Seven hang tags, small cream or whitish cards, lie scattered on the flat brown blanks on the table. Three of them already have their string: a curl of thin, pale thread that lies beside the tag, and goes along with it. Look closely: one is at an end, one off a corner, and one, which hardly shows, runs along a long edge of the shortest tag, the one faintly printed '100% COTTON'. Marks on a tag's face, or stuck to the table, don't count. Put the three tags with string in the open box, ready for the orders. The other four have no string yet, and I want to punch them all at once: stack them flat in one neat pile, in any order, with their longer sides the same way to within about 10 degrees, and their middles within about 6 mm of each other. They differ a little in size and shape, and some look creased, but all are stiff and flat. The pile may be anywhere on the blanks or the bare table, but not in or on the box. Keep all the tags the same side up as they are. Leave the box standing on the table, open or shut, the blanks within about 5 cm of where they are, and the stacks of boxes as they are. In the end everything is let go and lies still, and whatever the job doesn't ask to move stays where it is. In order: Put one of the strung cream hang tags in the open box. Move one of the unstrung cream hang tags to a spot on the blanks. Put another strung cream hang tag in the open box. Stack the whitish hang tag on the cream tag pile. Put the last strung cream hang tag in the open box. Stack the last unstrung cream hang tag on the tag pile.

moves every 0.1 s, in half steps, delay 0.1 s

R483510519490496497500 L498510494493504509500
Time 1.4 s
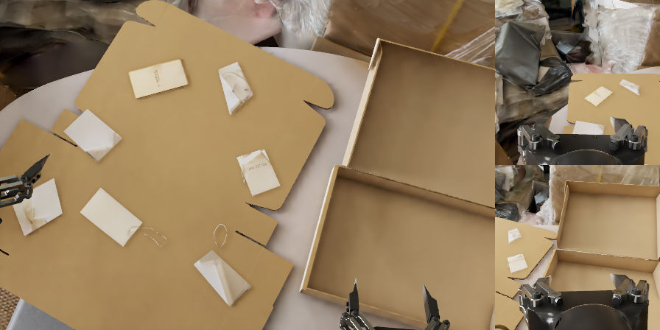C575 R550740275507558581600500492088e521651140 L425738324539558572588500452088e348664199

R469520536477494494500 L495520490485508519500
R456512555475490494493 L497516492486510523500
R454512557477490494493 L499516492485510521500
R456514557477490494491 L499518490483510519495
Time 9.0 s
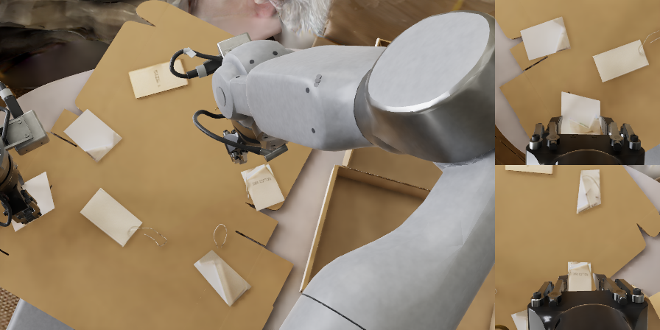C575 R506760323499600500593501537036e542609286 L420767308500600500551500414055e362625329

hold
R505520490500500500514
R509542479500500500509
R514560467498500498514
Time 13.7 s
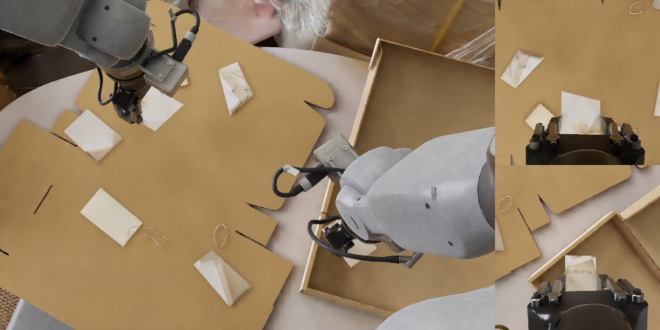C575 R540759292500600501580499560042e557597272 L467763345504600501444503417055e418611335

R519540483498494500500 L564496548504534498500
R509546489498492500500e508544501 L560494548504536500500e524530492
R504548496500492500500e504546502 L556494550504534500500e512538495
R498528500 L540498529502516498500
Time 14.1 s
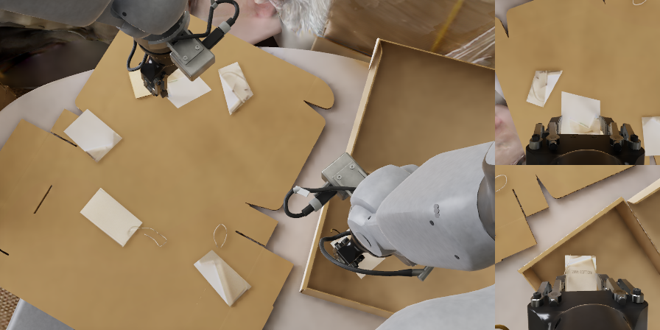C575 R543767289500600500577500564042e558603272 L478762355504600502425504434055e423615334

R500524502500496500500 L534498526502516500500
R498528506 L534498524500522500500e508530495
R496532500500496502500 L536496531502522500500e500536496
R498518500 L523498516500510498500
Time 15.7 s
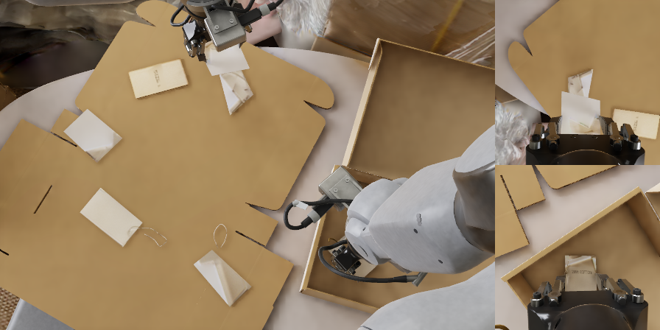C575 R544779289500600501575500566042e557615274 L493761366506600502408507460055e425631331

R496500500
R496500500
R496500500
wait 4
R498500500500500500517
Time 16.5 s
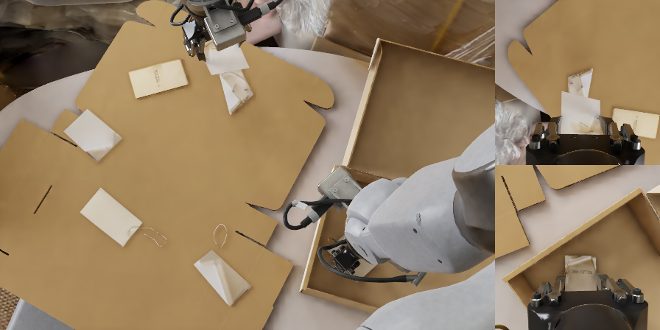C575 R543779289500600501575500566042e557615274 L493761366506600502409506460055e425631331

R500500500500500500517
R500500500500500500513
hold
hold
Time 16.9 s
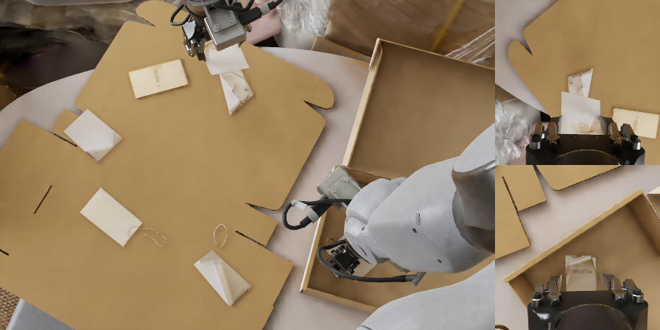C575 R543779289499600501575500566058e557614274 L493761366506600502409506460055e425631331

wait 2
R500488500 L507518487
R500476500 L516536475
R504450502 L520546467500504500500
R504434502 L516542473e505548484
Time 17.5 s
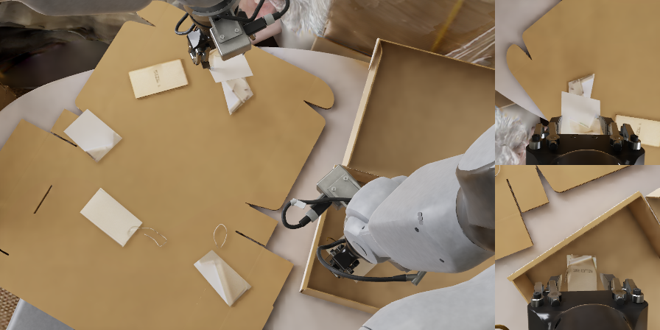C575 R543775288499600500575500566058e557610273 L496766362506600502408506461055e427635329

R502434502 L511536481e499548486
R498462500 L509520485
R500470498e513476481 L504516494
R502466498e514474477 L506516498
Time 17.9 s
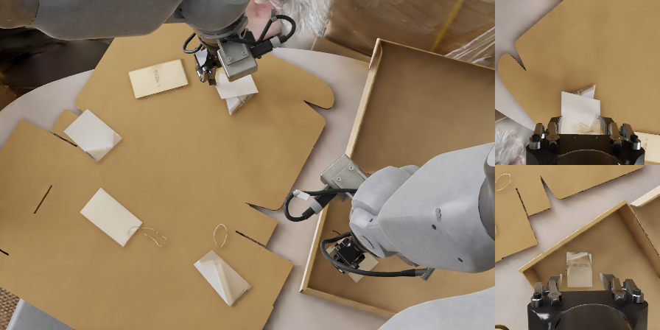C575 R543765288500600500575500567058e559601271 L497771360506600503408506461055e427642327

R500464504 L505522492
R498470504 L505518492
R500478500 L503514492
R502482500 L504510494
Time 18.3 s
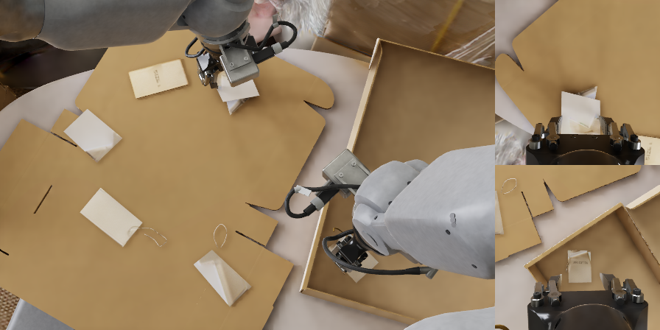C575 R543760289499600501575500566058e560597268 L497775359506600503408506461055e427646325

R502484500 L504508496
R502484500 L504508496
R502484500 L504508494
R502484500 L504510494
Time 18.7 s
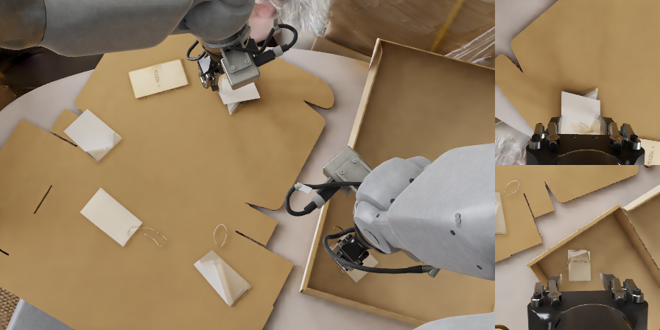C575 R543757289499600500575500566058e560595267 L498776359506600503408506461055e427649324

R502488500 L504506496
R502494500 L504502494
hold
hold
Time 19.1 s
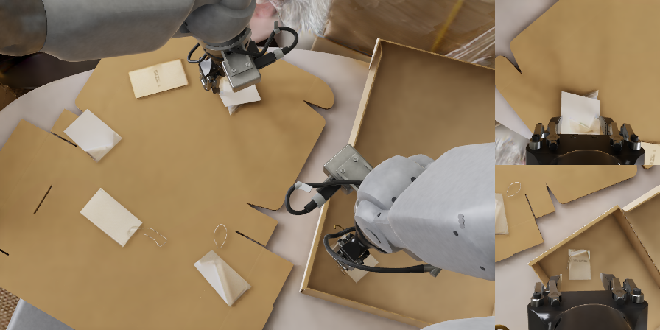C575 R543755289499600500575500566058e560593266 L498777358506600503408506461055e427651324

hold
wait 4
L500500502500500500518
L500500500500500500517
L500500500500500500514
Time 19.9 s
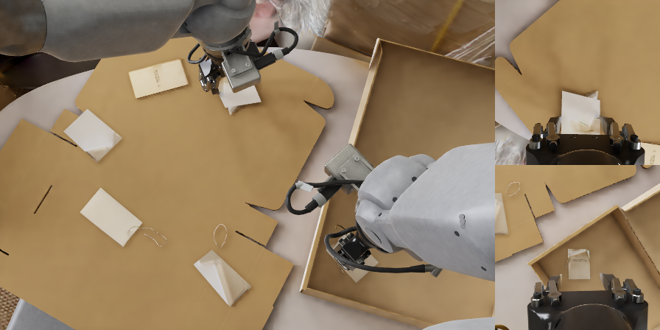C575 R543755289499600500575500566058e561593266 L498777358506600503408506461068e427651324

hold
hold
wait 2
R474504504 L500488502
R446506508502496502500 L500476502
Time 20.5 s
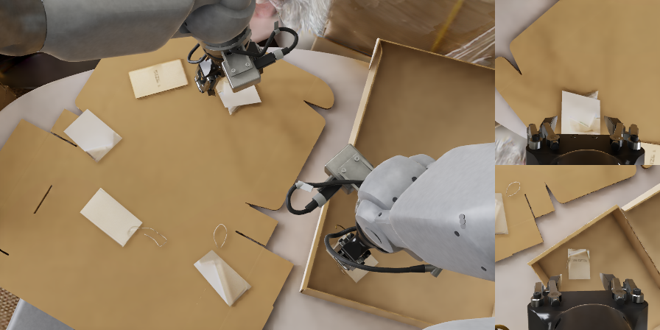C575 R542755289500600501575500566058e560594267 L498776358506600502408506461072e426650324

R424508509502494504500 L500470502500488500500
R426510507502496504500 L502472500498476500500
R424510509502496504500 L500472496496470500500
R424510507502496504500 L498470500498470498500e472506506
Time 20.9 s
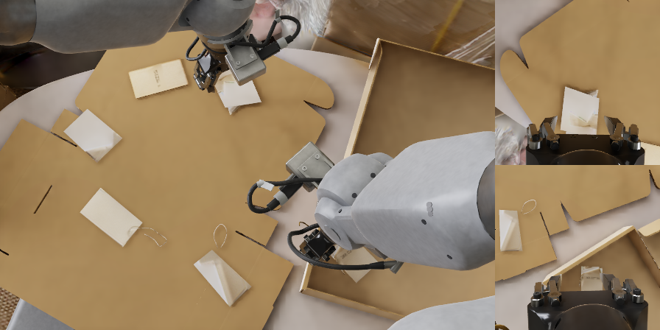C575 R528757291498600503573500568058e557596271 L497771358505600502415505448072e423648326

R424508509502494504500 L492472503498470498500e466508506
R426508507 L490476495496470498500
R424510509502496502505e483528521 L483480493496470500500
R424510509502496504505e483530521 L480482497496470500500
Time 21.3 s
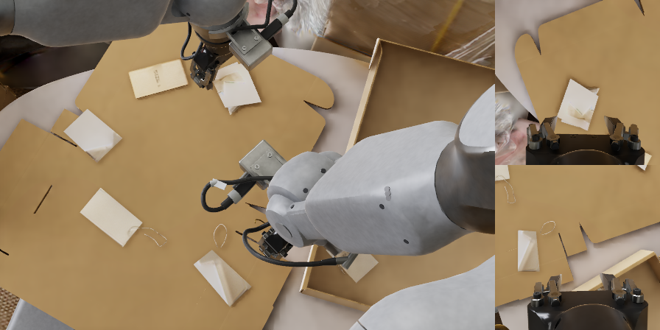C575 R516758293496600504571500570059e554600276 L495766359504600502426505433072e418648327

R424510507502496504505 L478486502498470500500
R426508509502496504500 L476488504498470500500
R424508507502496504500 L476494502498472498500
R426508509502496504500 L472498500498470500500
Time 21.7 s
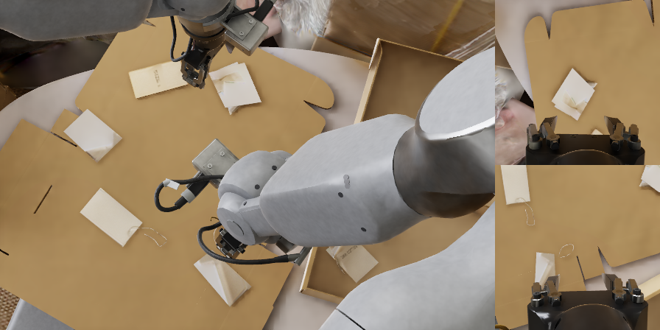C575 R500760296494600506570500572064e549606281 L489763360503600502445503417072e412649329

R424510507502494504500 L470502498498470500500
R427510511 L476502500498470500500e470520494
R427510511502496502500e479542516 L472502500498470500500
R427508513504496504500e485544511 L474502498496470498500
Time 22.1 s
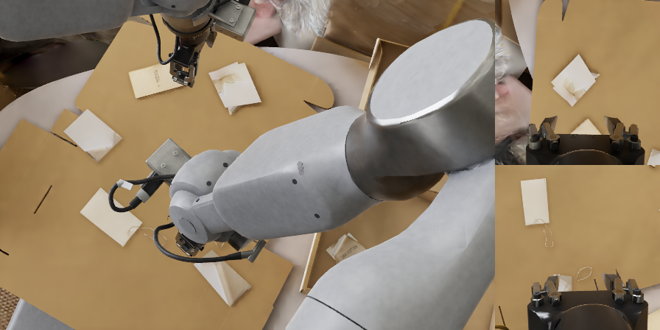C575 R485761298492599507567500574064e543612286 L484763359503600500465501406072e408646330

R426510509 L465500511500472504500
R424508509502496504500 L455496521505470508500e540390529
R425508511502496504500 L451498522505470508500e531414518
R429510511502496502500e477548510 L453500519504472506500
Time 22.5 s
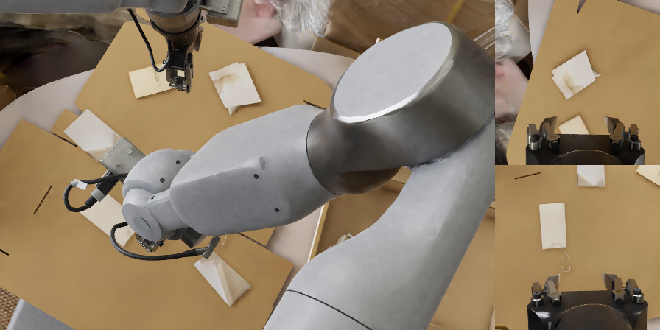C575 R471763300489599508565501576064e537619289 L479763360503600499487500401072e411633334

R427510511504496502500e480552505 L461500511502472504500
R433508511 L468500504500474504500
R452504505502498504500 L476500508500486504500
R463504509 L484500505500488502500
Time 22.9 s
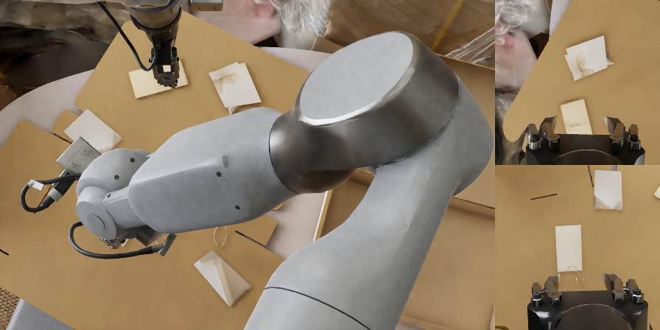C575 R458764302488599510563500577064e532626291 L473763362501600500504500400072e413625335

R466506504 L484500501500486500500
R464504505e490528499 L484498505502488502500
R472504504502498502500e498528496 L486500503500490502500e510482499
R476504504 L490500503500492502500
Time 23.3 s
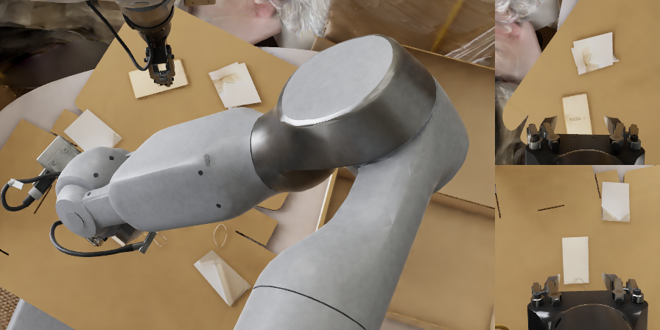C575 R452764302487599511563500578064e530629292 L470763362501600499514499401072e413623336

R486502503 L492500505
R490502503 L490500503500492500500
R496502500 L486500503500486500500e508484499
R496502500 L484500503500484502500e512480499
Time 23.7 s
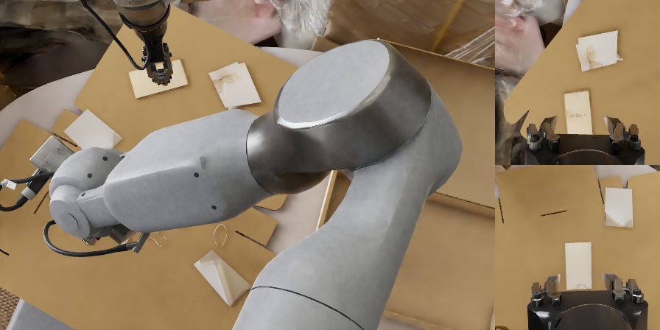C575 R451765303486598511562500578064e529631292 L469763362501600499521499402072e413622336

R496500500 L482500505502488504500
R496500498 L488500503502492502500
L494500500
Le510490499
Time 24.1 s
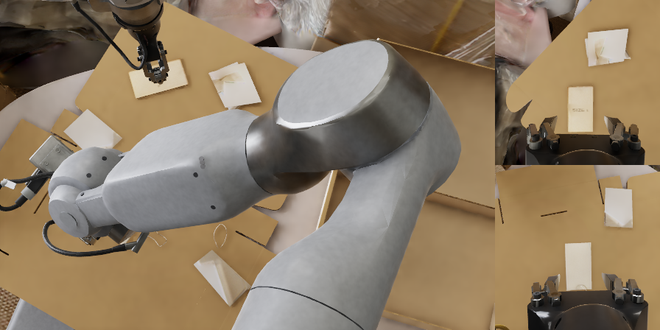C575 R451765303487598511563500578064e529631292 L466763363500600500527500404072e414620336

Le510490499
hold
hold
hold
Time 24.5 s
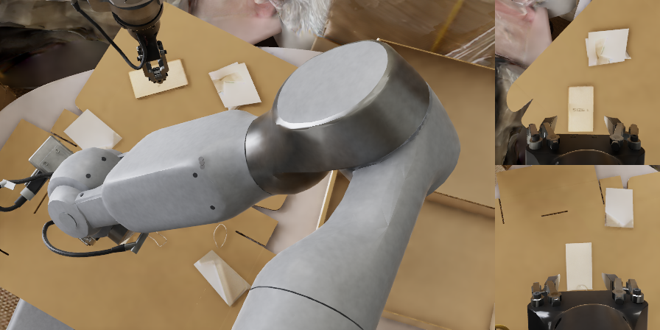C575 R451765303486598511563500578064e529631292 L466763363500600500527500404072e415619335

hold
hold
hold
hold
hold
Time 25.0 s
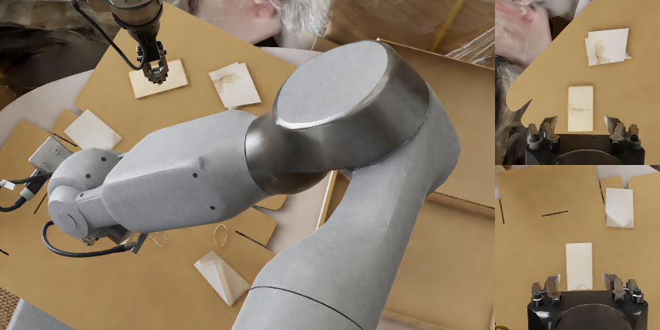C575 R451765303486598511563500578064e529632292 L466763363500600500527500404072e415620335

hold
R496524504500500500495 L498524500500500500492
R492548507500500500495 L498546500498500500492
R494562506498502500493 L492564497498500500491
R497562508e489558487 L492564503500500500495
R499546508e497550484 L492550501
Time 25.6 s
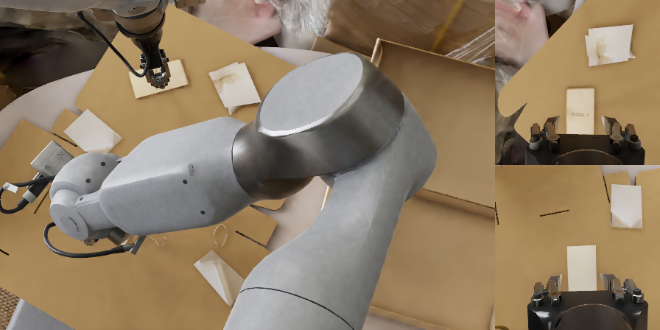C575 R448775304486598511562500578057e526638291 L466773362500600499527499404062e417627334

R500532502 L496534500
R502518506 L498518502
R502512504 L498512502
R502506502500500498482 L498506502500500500481
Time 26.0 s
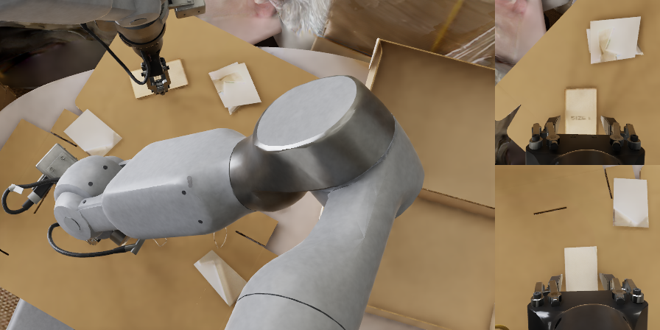C575 R448779305486598511563500578056e525643289 L466778363500600499527499404062e419631333

R502504500500500498482 L498504500500500500481
R504504502500500498486 L498504500500500500486
R508504501500500500494 L498504500500500500495e508498499
R508504501500500500494e508506493 L498504498e508498499
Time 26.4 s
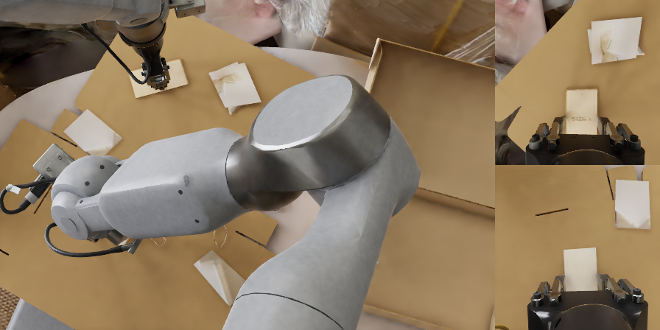C575 R447779305486598511563501578045e525644289 L466778363500600499527499404045e419632333

R508504501500500498494 L498504498
R508504499500500498504 L498504498
R508498501 L498496498
R508488501 L498488498
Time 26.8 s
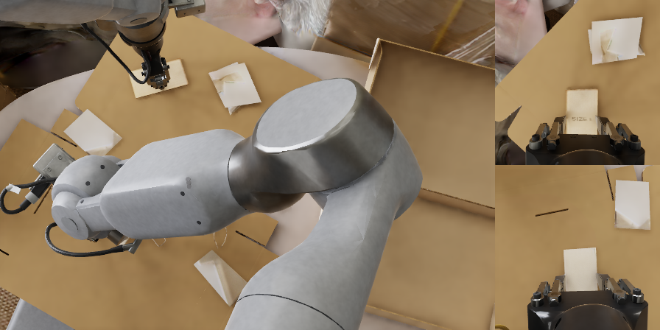C575 R447779305486598511563501578045e526643289 L466778363500600499527499404044e419629333

R508452501 L498450498
R502418504 L496416504
R496422506 L501436508
R496448500 L502476502
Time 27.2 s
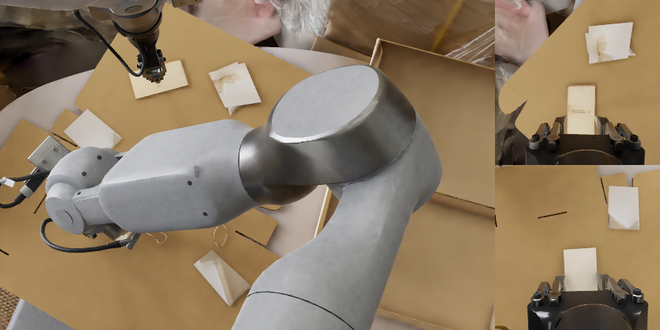C575 R448767305487599511563500578045e529638290 L466766363501600500527500404043e417623335

R500466500 L496500496
R500472504
R502476504 Le514490497
R502480504e497472508 Le516490497
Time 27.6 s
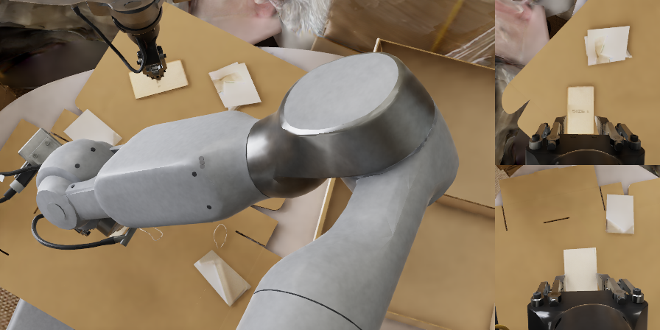C575 R448762304486599510563500578045e530633291 L466767362501600499527499404043e417621335

R502482504e495472510
R500482504
R500484500
R500484502
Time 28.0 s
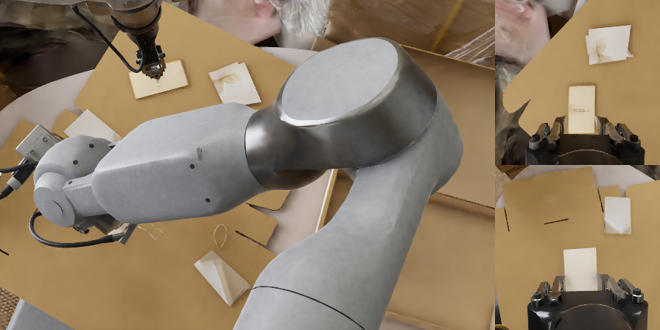C575 R448759304486599510563501578045e530630292 L466767363500600499527499404043e418620335

R500488504
R500494504
R502498504
R502498504
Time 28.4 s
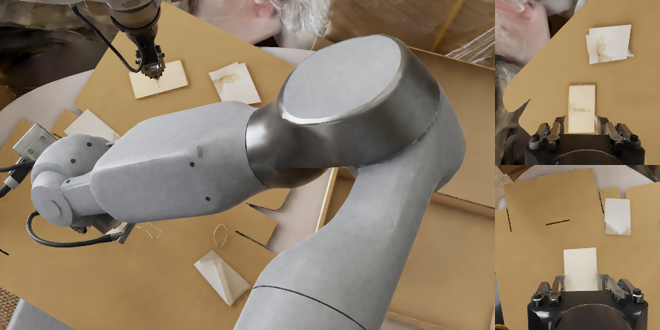C575 R448758304486599510563500578045e530629292 L466767363500600499527499404043e419620335

R502498504e496492502
R500498504e496492504
hold
hold
hold
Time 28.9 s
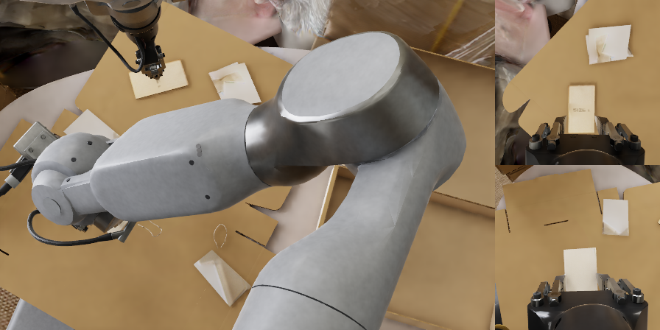C575 R448758305487598511563500578045e530628292 L466767363500600499527499404043e419620334

L502518500500500500513
L502534498500500500513
L498530498500500502510
L496526498500500502508
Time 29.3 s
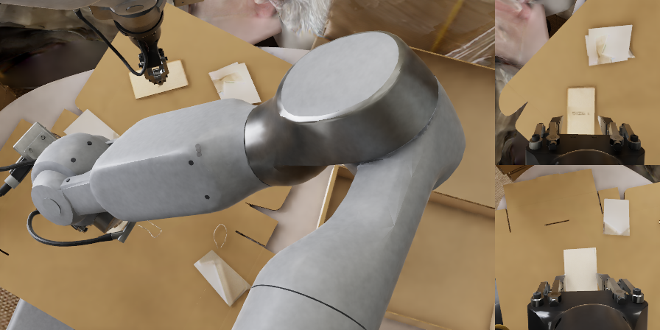C575 R448758305486599511563500578045e530628292 L466770362500600499527499404054e420623334

L498524502502500500506
L496528498
L496522500
L498514502
